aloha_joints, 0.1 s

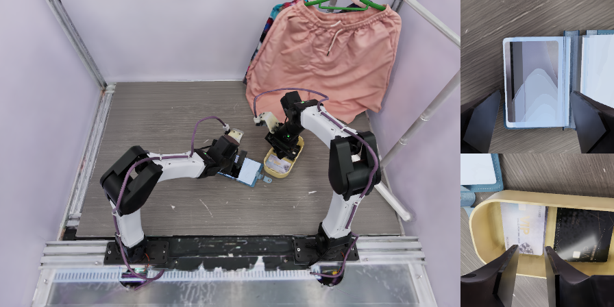R joints 14 106 78 -53 -18 -43, 332 -187 67, 6 35 -94, 86 -50 -12, 30. L joints -48 107 59 -4 -14 -17, 310 6 21, 58 -29 -76, -44 -90 0, 74. Camera -175 -11 949, 50 1 -87, -1 -100 -2
[-0.833, 1.864, 1.035, -0.075, -0.251, -0.292, 0.82, 0.248, 1.849, 1.365, -0.929, -0.317, -0.747, 0.33]

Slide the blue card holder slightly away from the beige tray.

[-0.833, 1.868, 1.034, -0.098, -0.248, -0.297, 0.70, 0.248, 1.849, 1.365, -0.929, -0.317, -0.747, 0.34]
